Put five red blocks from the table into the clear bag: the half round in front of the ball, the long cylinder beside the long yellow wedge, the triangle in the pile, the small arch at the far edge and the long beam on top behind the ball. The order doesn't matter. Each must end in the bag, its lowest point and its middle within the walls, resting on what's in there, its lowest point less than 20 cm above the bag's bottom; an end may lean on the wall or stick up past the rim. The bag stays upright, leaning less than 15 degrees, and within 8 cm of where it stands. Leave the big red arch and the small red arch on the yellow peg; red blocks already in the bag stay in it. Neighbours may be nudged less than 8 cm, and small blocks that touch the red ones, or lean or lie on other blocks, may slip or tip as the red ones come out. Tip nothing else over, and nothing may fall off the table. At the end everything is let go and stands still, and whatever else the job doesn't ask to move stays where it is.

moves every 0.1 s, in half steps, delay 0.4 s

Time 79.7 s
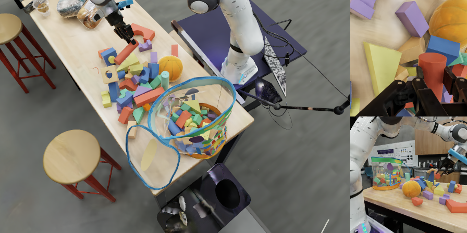C563 R446729467548581466563441449028e527649467

R611414367505518513490
R604416365507520512490
R598420366507520512490
R592422364508522510490
R589426361508522510490
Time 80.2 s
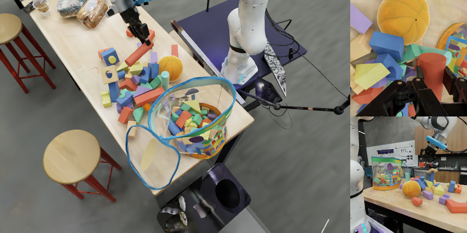C563 R469706443541584465560446441028e558632468

R585430358509524507490
R585436351509526505490
R585440347510526502490
R585452347511528500490
R583464348514530496490
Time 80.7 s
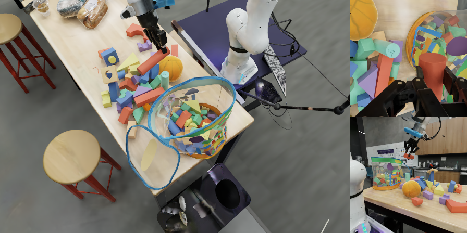C563 R488690417535588468554453430028e578628472

R580484356518532490490
R577500359522534486490
R571524370526538480490
R565544377531540476490
R555570392535542474490
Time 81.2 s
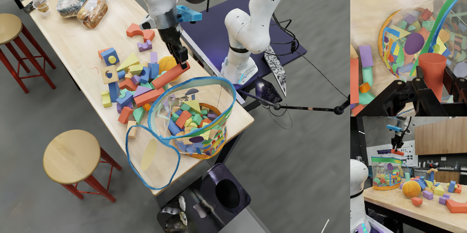C563 R506682392531591473544461419028e586628472

R548586404538542471490
R536604422537536474490
R529614434535532474490
R513626453529522481490
R501636471522514486490
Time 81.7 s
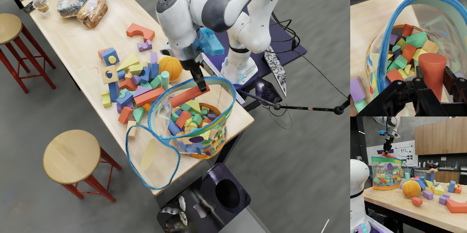C563 R523689373537592487519479404028e583628466

R486638488516496496490
R477634501510482504490
R476610504506472510490
R477590501504464514490
R485562495501468513490
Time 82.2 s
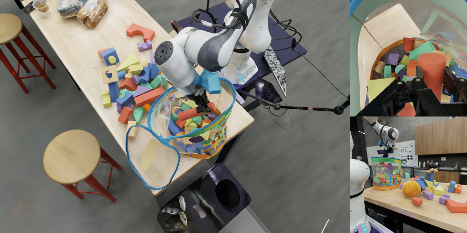C563 R529714366548588502503500400028e571630456

R489546489500472511490
R493530488498482505528
R493522488495488504528
R491516489494492500528
R492514490494494500521
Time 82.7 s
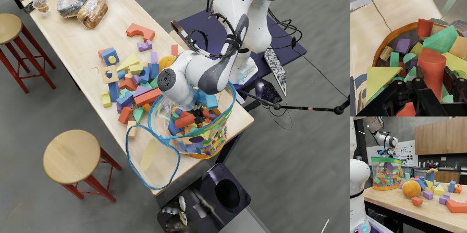C563 R526730368541590515519508402028e566631451

R492512490496494500513
R492512490496494500505
R492512490496494500500
R494510492496496500500
R495508493
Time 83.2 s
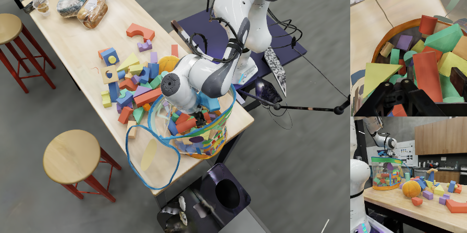C563 R526731368539591517521509403057e566632450

R498502496
hold
hold
hold
R505486507509512501500
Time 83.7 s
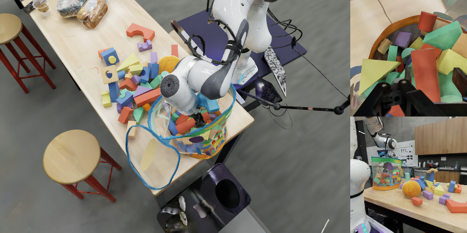C563 R525733367539591516524507403057e565632449

R507472512520524500500
R506438519538544503500
R501404523553558508500
R486360519551556513500
R477330512546548516500
R465316519532530515500
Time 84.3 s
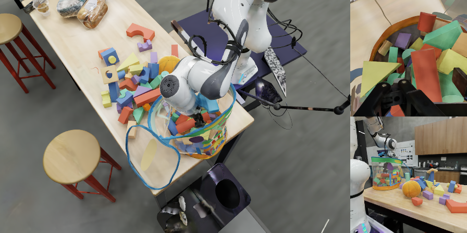C563 R526731368540590518516513402057e565632449

R457314527523514512500
R449338560508496508500
R445362591495484504500
R444408630485468500500
R447440663475456497500
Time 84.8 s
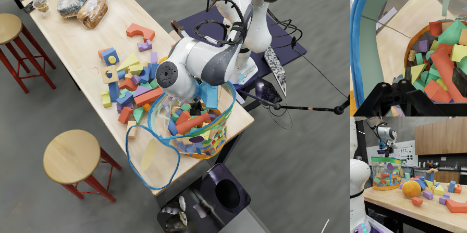C563 R522702373537588529490535407057e565632450

R458486685470446495500
R469524695466438497500
R481564692465432500500
R490588688463426500500
R498608681464422502500
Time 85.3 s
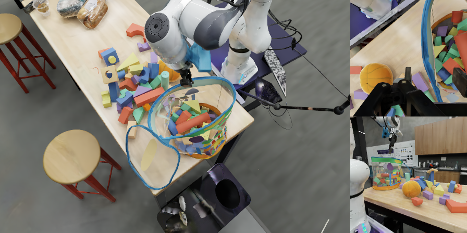C563 R509684393530592527509525404057e572630458

R502618675465418504500
R504624670466418506500
R506626663466416508500
R506626658469416509500
R505626652472416510500
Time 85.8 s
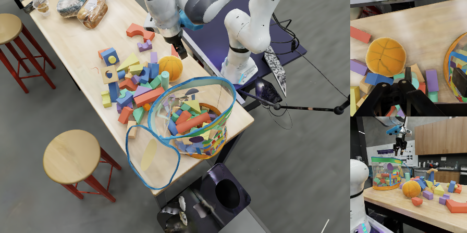C563 R501697427521596518553504415057e589629476

R505624646475420513500
R503624640475422513500
R502614627478428514500
R501604615479432513500
R502582586483444511500
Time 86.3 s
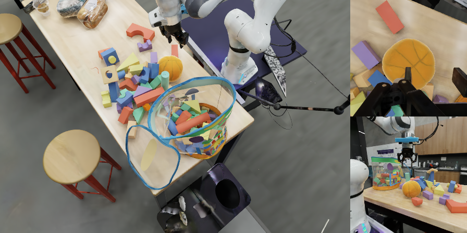C563 R498720459510599510589495454057e602634490

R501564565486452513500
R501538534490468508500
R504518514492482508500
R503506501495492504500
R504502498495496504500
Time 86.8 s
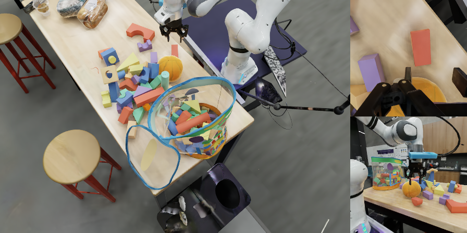C563 R496740482502600502600498494057e608639498

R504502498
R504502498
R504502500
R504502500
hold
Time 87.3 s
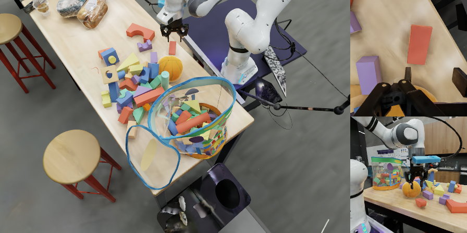C563 R496742484500600501600500501057e609640500

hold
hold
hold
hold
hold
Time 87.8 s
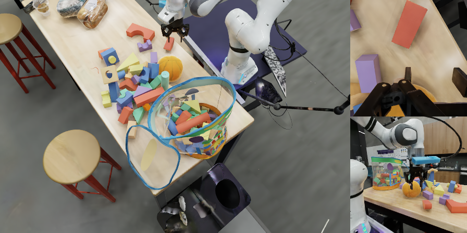C563 R497742484499600499600501502057e611641501

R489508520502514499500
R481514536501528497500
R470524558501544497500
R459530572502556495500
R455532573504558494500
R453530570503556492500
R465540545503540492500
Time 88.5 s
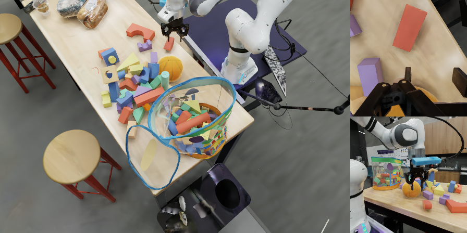C563 R496743487498600497600502493057e609640500

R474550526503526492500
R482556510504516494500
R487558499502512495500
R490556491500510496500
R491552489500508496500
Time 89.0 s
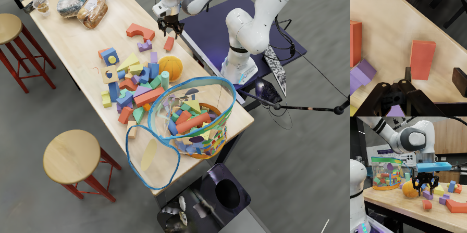C563 R491750499498600498595501468057e600635496

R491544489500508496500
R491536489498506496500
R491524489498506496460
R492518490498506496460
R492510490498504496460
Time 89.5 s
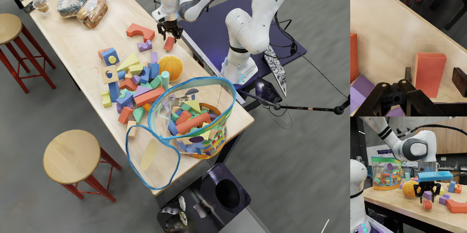C563 R490759500499600499594501466057e592632493

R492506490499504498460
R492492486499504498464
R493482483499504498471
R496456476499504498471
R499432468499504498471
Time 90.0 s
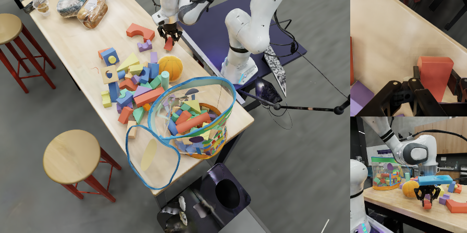C563 R490762500499600500593501465033e588632492

R505402461
R512380460499506498490
R514384466499506498490
R516396471497506499490
R516430480497506499490
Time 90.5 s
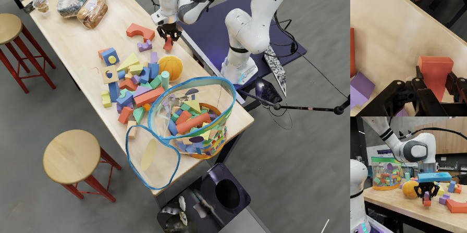C563 R489758497499600500594501466030e591632492

R512458488498508496490
R512476493500508496490
R511484495502508495490
R509486496502506495490
R510488498502506495490
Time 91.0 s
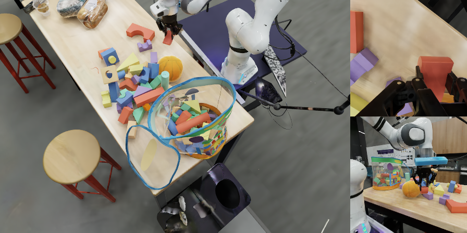C563 R489742491498600499594502466030e603636495

R506488500500506496490
R503490501
R500494500
hold
hold
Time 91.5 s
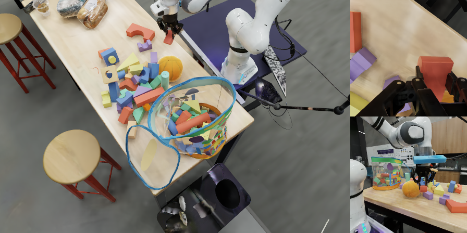C563 R490741491499600499593500464030e604636496

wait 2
R501488482
R502476464500498500490
R504452431498496501490
R504432407498494501490
R505410378497492503490
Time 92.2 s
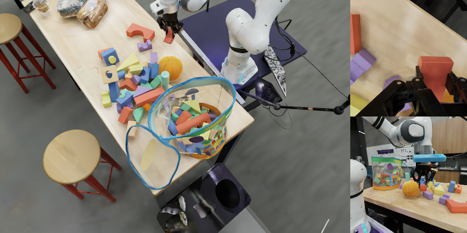C563 R491740491500600499593499463030e605636495

R506398361497492503490
R508392349497492503490
R509390346496492502490
R509390346498492501490
R507392345498492501490
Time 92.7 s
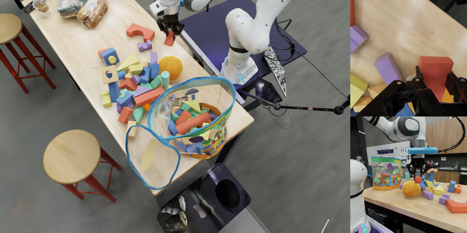C563 R492727473500600498594499466030e607637495

R504396344500494500490
R501400343500494500490
R498406340502494499490
R494410337501492497490
R494418331503492497490
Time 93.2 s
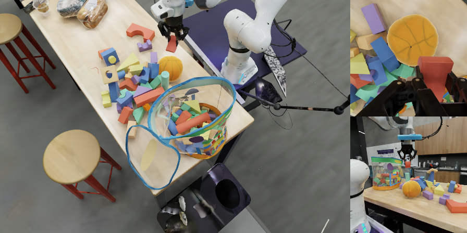C563 R496705443498600496596501471030e606637495

R492424327504492498490
R495440322506494498490
R496454320506494500490
R497486323508494499490
R497512328508494499490
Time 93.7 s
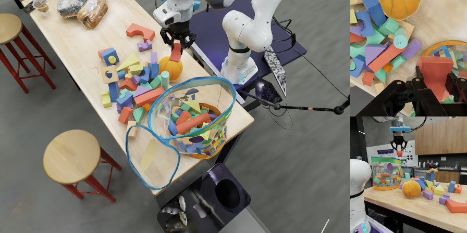C563 R499687412496600494597502476030e597632488

R498554345510494498490
R499584357511496500490
R494620379510496502490
R493646395510496504490
R490662420510496504490
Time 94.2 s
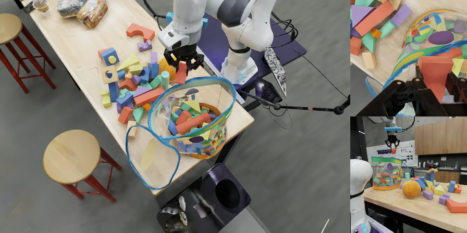C563 R504683381496600498598504482030e585629474

R488674440511496506490
R488664457512498508490
R489652468512498508490
R490624476511498511490
R488602481511496511490
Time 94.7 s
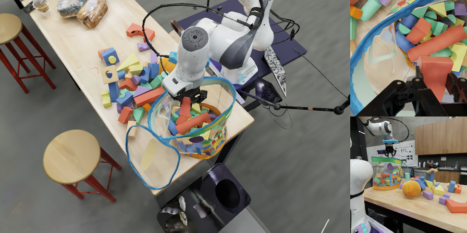C563 R507705363498600503599502485030e576629461

R489574485508498510490
R487556486506498508490
R486538488504498509527
R484528492501498508527
R484520494501498508527
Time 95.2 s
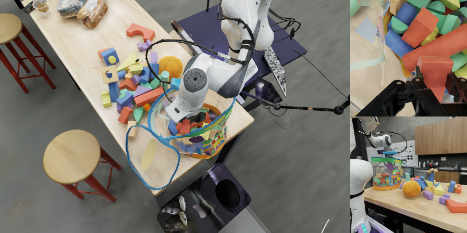C563 R508730358497599512599505486030e569631451

R484516494499498509520
R484516494499498509512
R484516494499498507500
R485516495500498506500
R488516497
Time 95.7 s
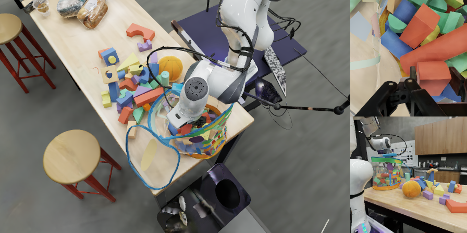C563 R508733358496599514599505487053e568632449

R493512499
R496506500
hold
hold
hold
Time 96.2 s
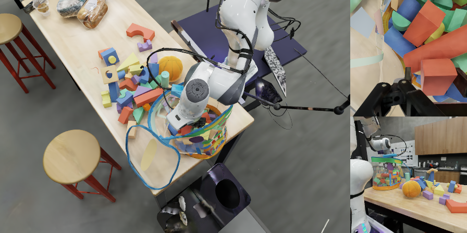C563 R507735357494599514599508487057e567632448

hold
hold
hold
hold
hold
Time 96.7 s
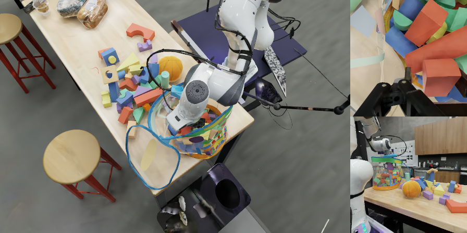C563 R506735357493599514599509487057e568632448

R502478499493498494500
R502458499485496489500
R490422498481496486500
R480394498480494483500
R459372496484498483500
R446358495489500483500
R425360492496504484500
R411368490500508485500
R390394492504510483500
R376420494507512482500
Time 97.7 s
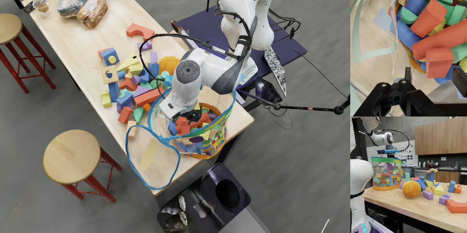C563 R500717356498600503599502485057e568631451

R361462504509516481500
R352492510511518480500
R353530521509518481500
R353556527509518481500
R364588533510518483500
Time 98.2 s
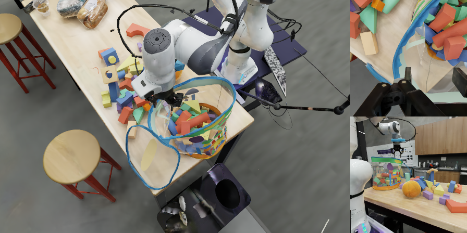C563 R481695360502600505597499474057e559635446

R377608537509518485500
R393626539511518489500
R404634540510518492500
R418632537509518496500
R425628534508520499500
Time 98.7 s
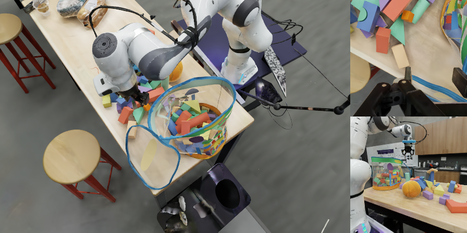C563 R454706369509599513591497459057e542646436

R442606527507518501500
R452584520505516502500
R468550511503510501500
R480526504500506500500
R487510499
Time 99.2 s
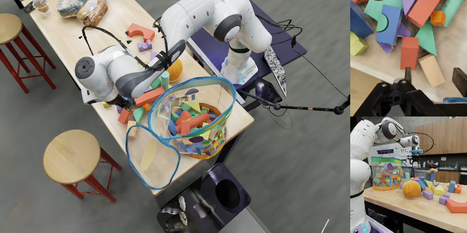C563 R441729377513597519586498449057e532656431

R488504498
R488504498
R489504500
R491506499
R493506499
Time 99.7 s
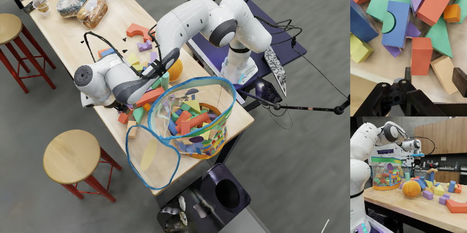C563 R438737379513597521584500445057e529660430

R498506496
R500502496
R503500497
R504498498
R504496500
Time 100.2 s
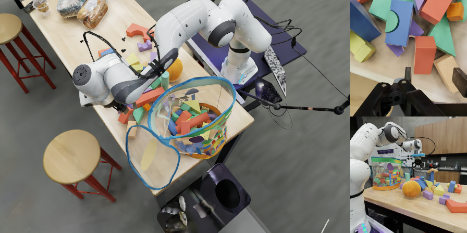C563 R436737380513597520583500444057e528661430

R505498502
R505498502
R505498502
R505498502
R503498501
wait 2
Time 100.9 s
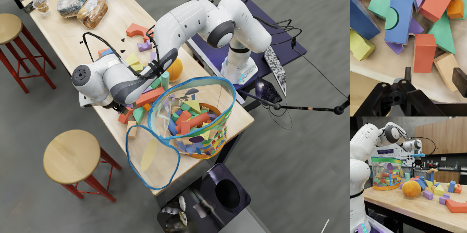C563 R436738379513597520583500444057e527661430

hold
R502514504
R503528507
R505552513
R506572515
R508580514
R511582515
R510570513
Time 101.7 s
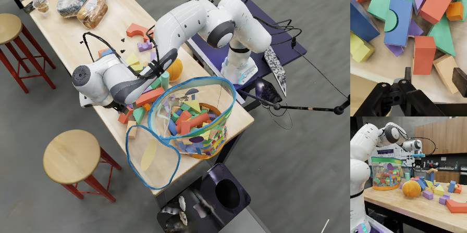C563 R437739380515597520583499444057e527661430

R510558513
R508544510
R508534508
R505522507497500503460
R504516505497500503460
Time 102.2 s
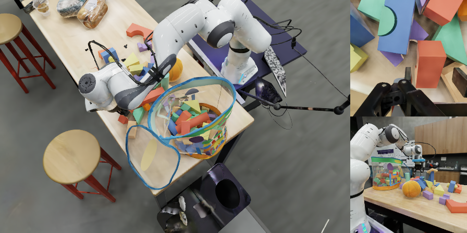C563 R438753383515597521583499444057e527661430

R503510503497500503460
R503506503497500503460
R503498501497500503464
R503490501497500503468
R505478502499498503469
